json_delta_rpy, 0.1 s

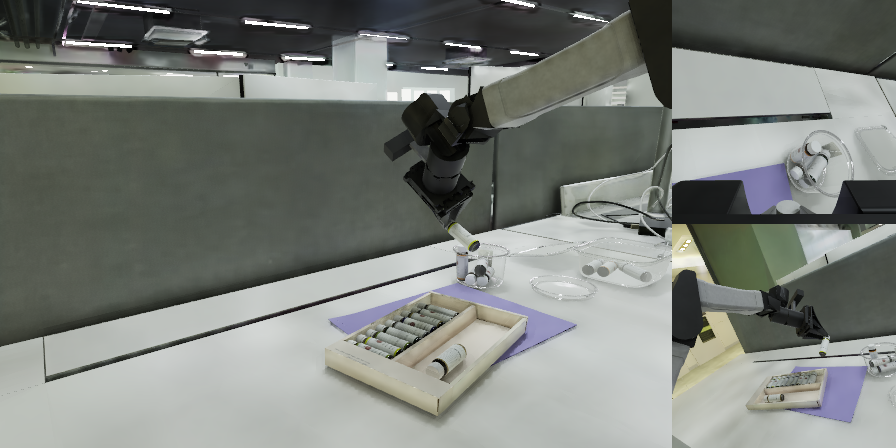R 581 -81 163, 63 -51 -59, -25 -85 47, 18. Camera 56 535 330, 80 -56 -21, -57 -82 -3

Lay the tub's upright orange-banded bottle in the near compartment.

{"arm": {"position": {"x": -2.3, "y": 8.3, "z": -10.9}, "rotation": {"roll": 0.0, "pitch": 1.9, "yaw": 1.6}, "grip": 0.05}}
